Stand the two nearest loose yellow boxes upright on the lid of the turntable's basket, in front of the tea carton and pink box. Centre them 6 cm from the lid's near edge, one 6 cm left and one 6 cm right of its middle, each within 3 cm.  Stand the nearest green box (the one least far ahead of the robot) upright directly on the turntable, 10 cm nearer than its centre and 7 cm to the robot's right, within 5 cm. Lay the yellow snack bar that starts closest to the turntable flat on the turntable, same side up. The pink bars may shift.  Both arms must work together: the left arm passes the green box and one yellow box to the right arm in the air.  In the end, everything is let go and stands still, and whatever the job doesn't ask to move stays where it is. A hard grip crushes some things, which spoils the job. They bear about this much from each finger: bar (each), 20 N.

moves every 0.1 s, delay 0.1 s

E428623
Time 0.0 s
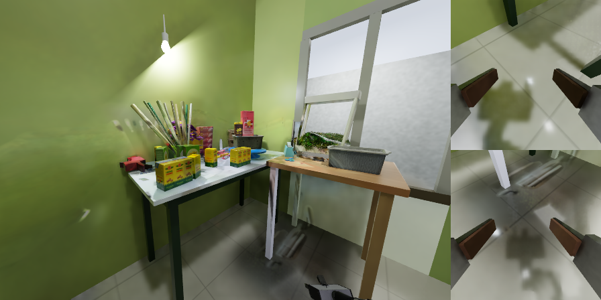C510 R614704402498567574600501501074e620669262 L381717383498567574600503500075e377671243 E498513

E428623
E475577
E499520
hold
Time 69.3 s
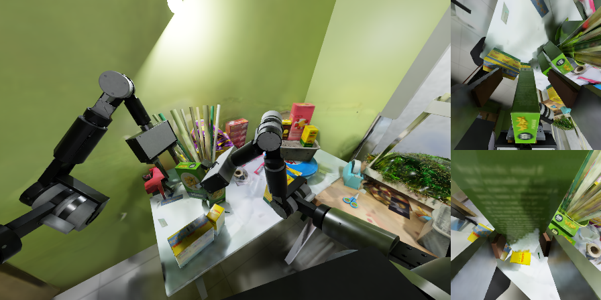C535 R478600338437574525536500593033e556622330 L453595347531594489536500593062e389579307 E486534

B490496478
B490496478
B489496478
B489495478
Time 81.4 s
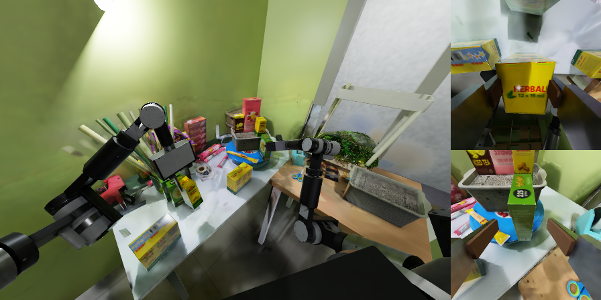C535 R568613423487555583599500515066e580644318 L462611346521597488564496577042e396586310 E486534

L500491504496486499500e498494501
L500493503496489499500e498495501
L500496502498494499500e499497500
Le500499500
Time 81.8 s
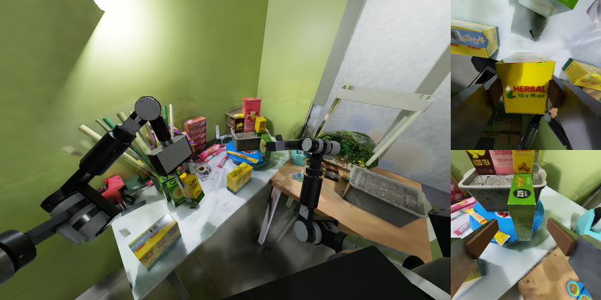C535 R568613423487555583599500515066e580644318 L463608348526596486548500588042e395584310 E486534

hold
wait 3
R483498494500497501500e497500498
R438492475500487502500e488499496
R389487446499475503500e479498493
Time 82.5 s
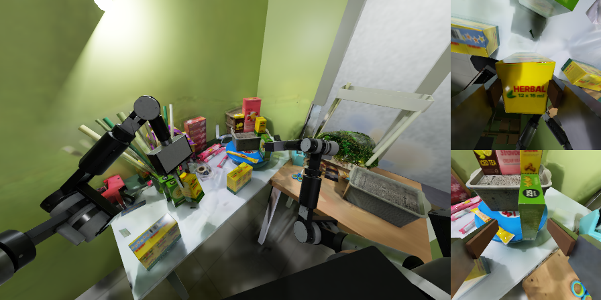C535 R560612420482555582598501521066e578644317 L463607348526596486547500588042e395584310 E486534

R362485414498467502500e473496491
R360489386498462499500e470495489
R425495430499478499500e483497493
R440499425499479497500e484497493
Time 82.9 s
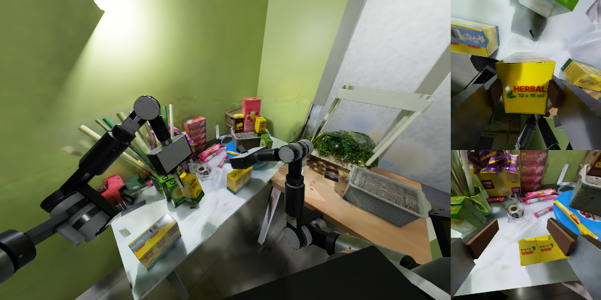C535 R506607384446556563578504563066e567643314 L462607348526596486547500588042e395584310 E486534

R422504383498469494500e477495490
R442506392499473494500e480496491
R471505435500484496500e489497494
R491502477500494498500e496499498
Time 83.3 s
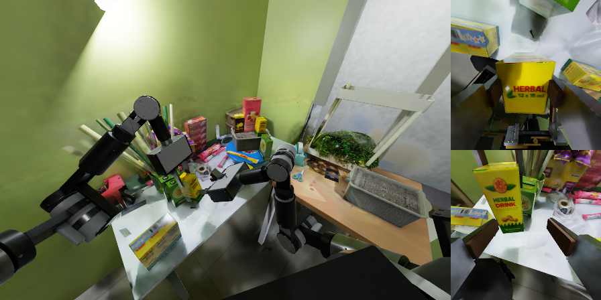C535 R480609343432562538549500587066e560641311 L463607348526596486547500588042e395584310 E486534

R499500497
hold
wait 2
R495503502
R490505505
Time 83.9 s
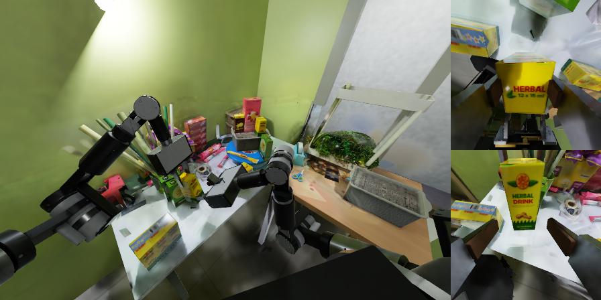C535 R479610340431563536546500589066e559641311 L463607348526596486547500588042e395584310 E486534

R490506506e510499511
R490506506e512498515
R490506507
R490506505
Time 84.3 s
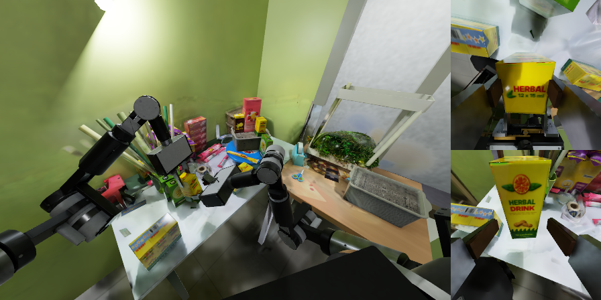C535 R474612342431563536546500589066e562640314 L463607348526596486547500588042e394584310 E486534

R490505505e507498509 Le495495501
R490505506e509497512 Le494494501
R490506507
R490506505
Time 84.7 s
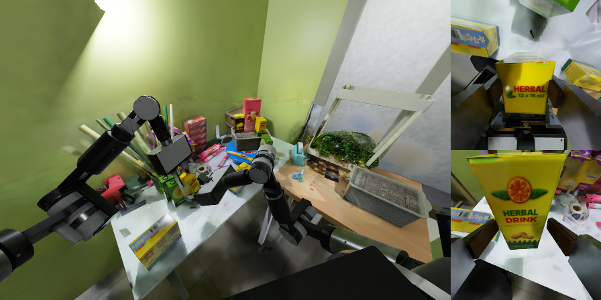C535 R469614345431563536546500589066e563640316 L462607348526596486547500588042e393583310 E486534

R494503502500500501495
R499501500500500501495e505499505
R500501500500500500489e505498507
R500500501500500500489
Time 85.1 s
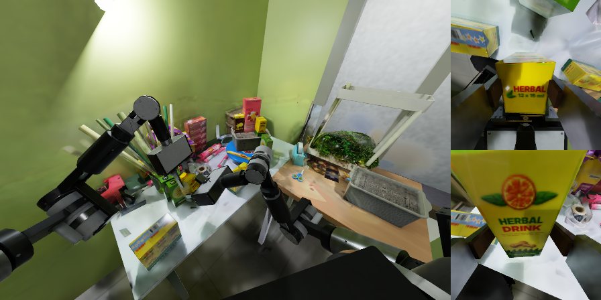C535 R467616346431563536546500589060e564640317 L463607348526596486547500588042e393583310 E486534

R500500500500500500489
R500500500500501500489
R500500500500500500489
R500500500500500500489
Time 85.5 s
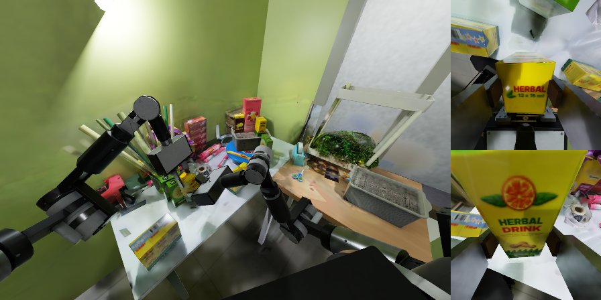C535 R467616346431562536547500588045e564640317 L463607348526596486547500589042e393582310 E486534

R500500500500500500489
R500500500500500500489
R500500500500500500495
R500500500500500500495
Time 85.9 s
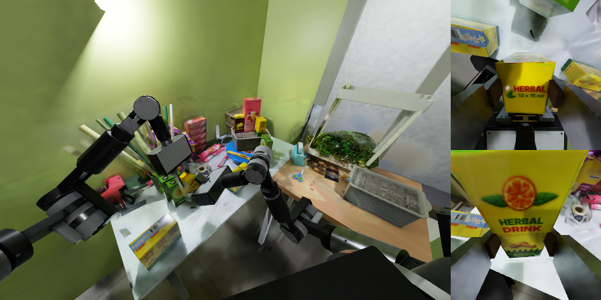C535 R467616346431562536546500589042e565640318 L463607348526596486547500589042e393582311 E486534

R500500500500500500495 L500500500500500500520
R500500500500500500505 L500500500500500500520
L500500500500500500506
hold
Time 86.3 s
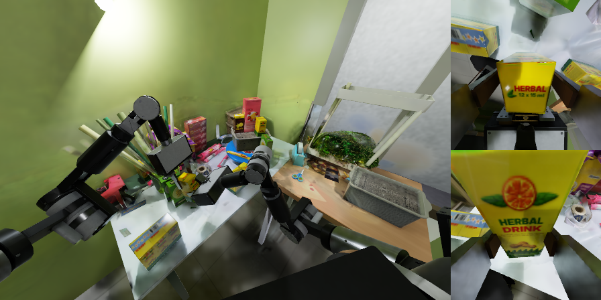C535 R467616346431563536547500589042e565640318 L463607348526596486547500589062e393582311 E486534

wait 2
R503495499 L497495502
R507490497501500501500 L494490503
R507488496501500502500 L493489504
R507489497501500502500 L493489504
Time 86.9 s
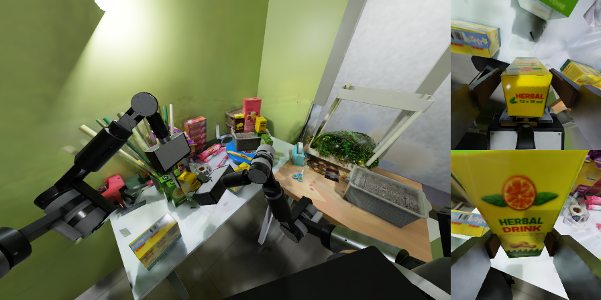C535 R469613345430562537547500589042e565639319 L461605349526596486547500588062e392580311 E486534

R507489497e506495510 L493489504
R507489497501500502500e506494511 L493489504
R507489497 L493489504
R507489496501500502500 L493490504
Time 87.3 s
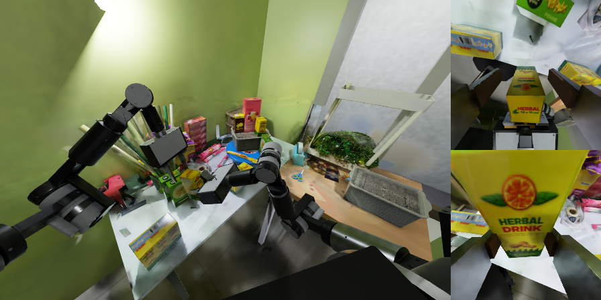C535 R472609343429559537547500589042e566638321 L458600351526596486547500588062e391576311 E486534

R507488497 L493490503
R507490497501500502500 L493489503
R504493498 L496493502
R502497499 L499498501
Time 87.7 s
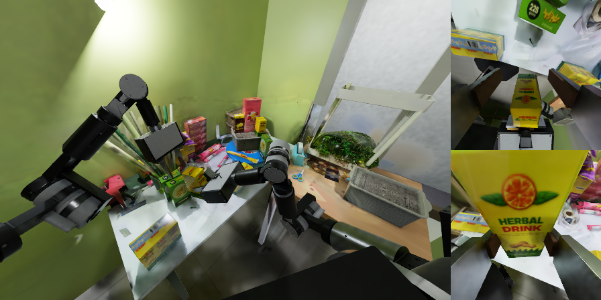C535 R475604342427557538546500589042e566637322 L455596352526596486547500588062e390573312 E486534

R501497499e502496505
R501497499e502496505
R502498500
R502498500
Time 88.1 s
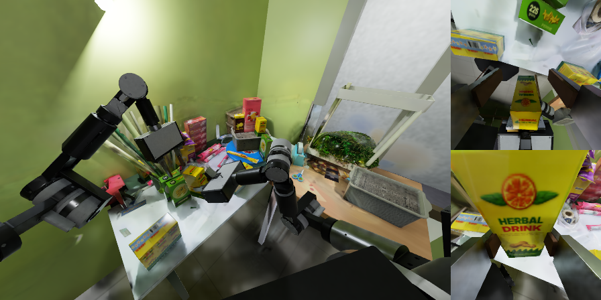C535 R476603342427557538546500589042e567636323 L455596352526596486547500588062e390573312 E486534

R501498500
R501498499 Le505504500
R501497499 Le505504500
R501497499
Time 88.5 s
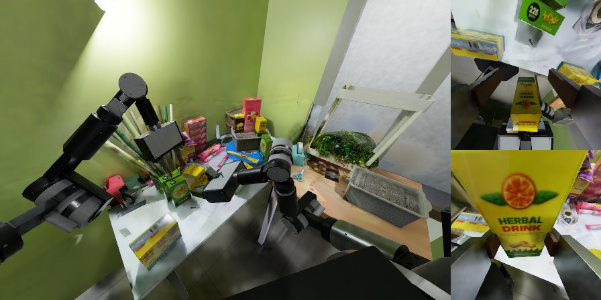C535 R476603341427557538547500589043e567635324 L455596352526596487546500589062e391573311 E486534

R501498499501500501500
R501498500
hold
hold
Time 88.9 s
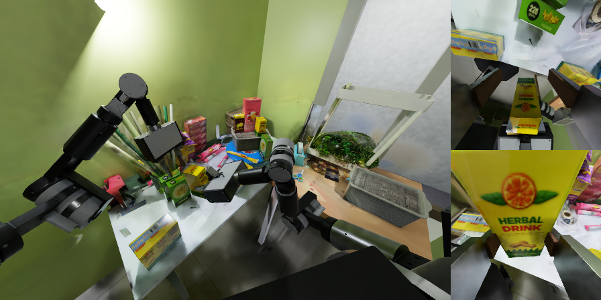C535 R477602341427556539547500588043e567635324 L455596352526596486547500589062e391573311 E486534

hold
hold
R499497509500502501500e500499500
R498489536499508505500e500498502
R500480570500515509500e501497504
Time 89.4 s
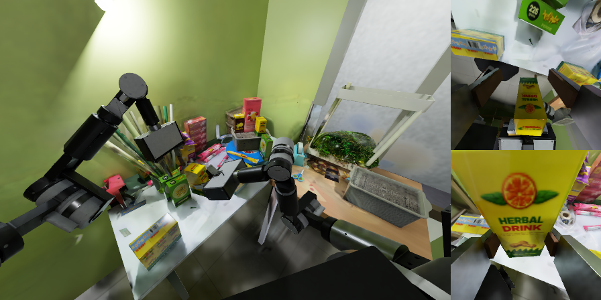C535 R476600346427554541550501587043e567635324 L455596352526596486547500589062e391574311 E486534

R509476599501520510500e502495506
R523478620501525510500e502493508
R540484632503528509500e503492509
R556494633504528505500e504492509
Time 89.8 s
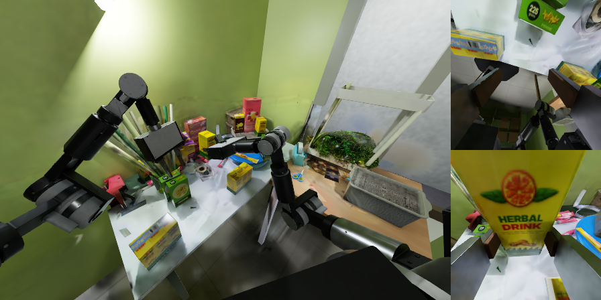C535 R484590393438541566575509565043e568633327 L455596352526596486547500589062e391574311 E486534

R569505625504527502500e503492509
R573513609505524499500e504493508
R571520589504521496500e504493507
R561521567503516495500e504494506
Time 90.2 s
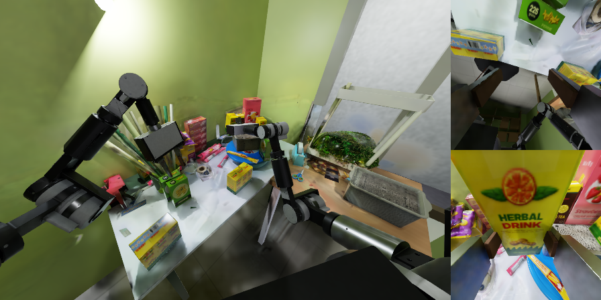C535 R515593445469534589595506531043e570630330 L455596352526596486547500589062e391574311 E486534

R545518546502511496500e503496505
R526512525501506497500e502497503
R508504508e501499501
hold
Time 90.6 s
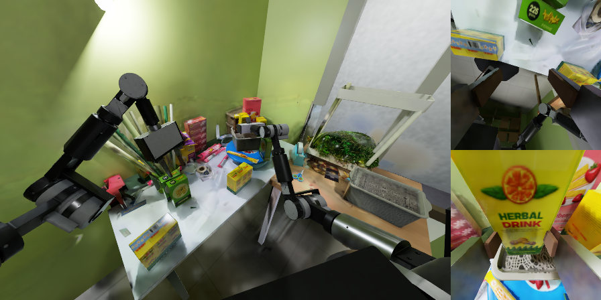C535 R532599462483533593598500518043e571628332 L455596352526596486547500589062e391574311 E486534

hold
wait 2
R500505502499500501500
R500510505
R500511505498500500500
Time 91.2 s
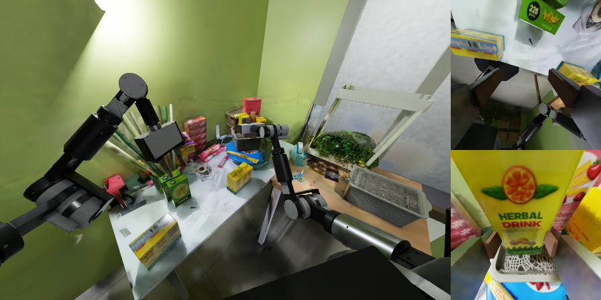C535 R532600463483533593598500517043e571628332 L455596352526596486547500589062e391574311 E486534

R500512503
R500510502498500500500
R500511501
R500509501499500500500
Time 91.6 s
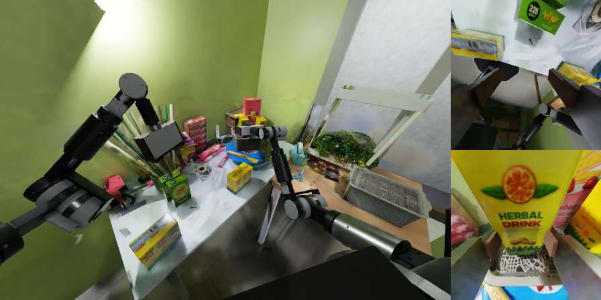C535 R532605465483536592598501517043e571628332 L455596352526596486547500589062e391574311 E486534

R500510501498500499500
R500506501
hold
R500500500500500500524
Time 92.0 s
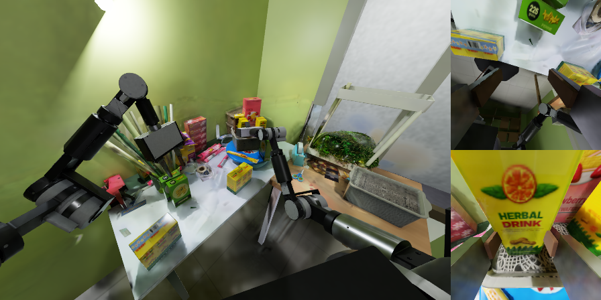C535 R532608465484538591598500517043e571628332 L455596352526596486547500589062e391574311 E486534

R500500500500500500524
R500500500500500500507
hold
hold
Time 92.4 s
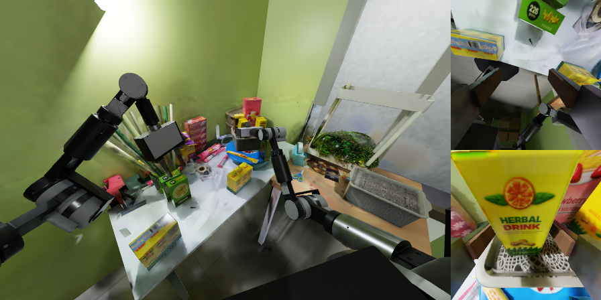C535 R532608465484538591598500517066e571628332 L455596352526596486547500589062e391574311 E486534

hold
R500495496
R501491493501500501500
R501490492
R501491492
R501490493501500500500
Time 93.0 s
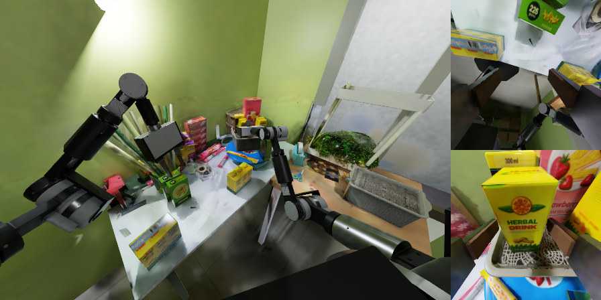C535 R532605462483537592598501517066e571629332 L455596352526596486547500589062e391574311 E486534

R502490493502500500500
R502490492
R501490492
R501490492502500500505
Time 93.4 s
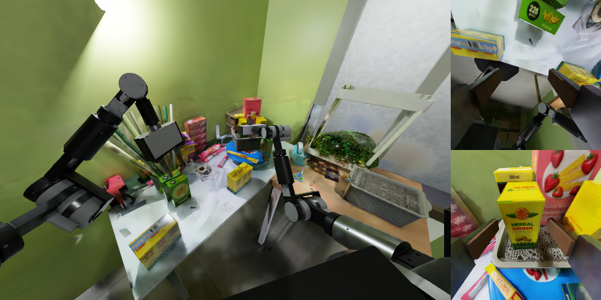C535 R533600459483535592598501517066e571630331 L455596352526596486547500589062e391574311 E486534

R501490492502500500505
R501491493
R501490493501500500500
R502490492
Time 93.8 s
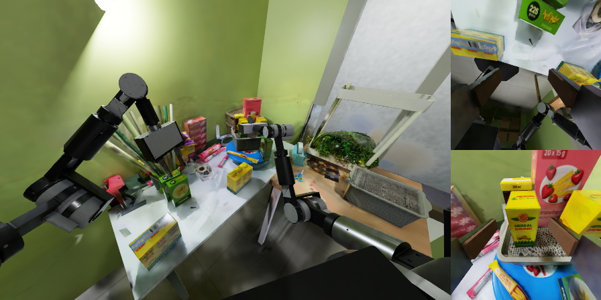C535 R533596455483533593598500517070e570630330 L455596352526596486547500589062e391574311 E486534

R502490492501500500500
R501490493
R501491492501500501500
R501494496
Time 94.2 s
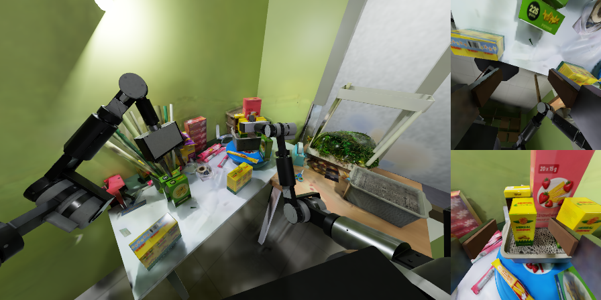C535 R534592452483532593598501517070e570630330 L455596352526596486547500589062e391574311 E486534

hold
hold
hold
hold
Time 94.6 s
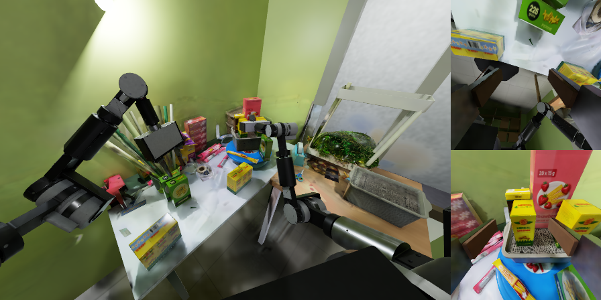C535 R534591451483531593598501517070e570630330 L455596352526596486547500589062e391574311 E486534

hold
hold
hold
hold
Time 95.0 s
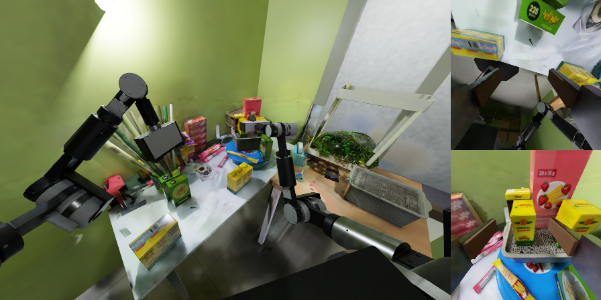C535 R534591451483531593598501517070e570630330 L455596352526596486547500589062e391574311 E486534

hold
hold
hold
hold
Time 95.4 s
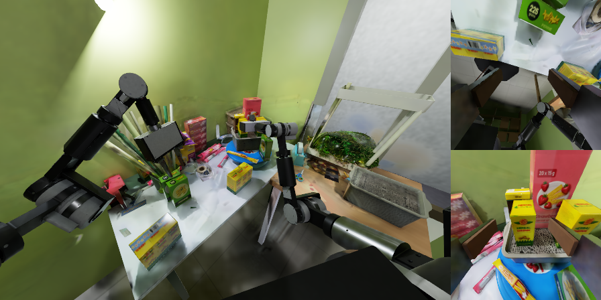C535 R534591451483531593598501517070e570630330 L455596352526596486547500589062e391574311 E486534

hold
hold
hold
hold
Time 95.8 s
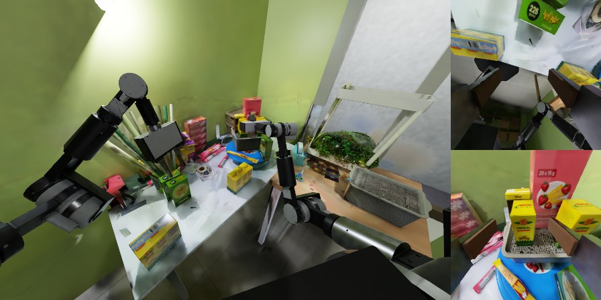C535 R534591451483531593598501517070e570630330 L455596352526596486547500589062e391574311 E486534

done
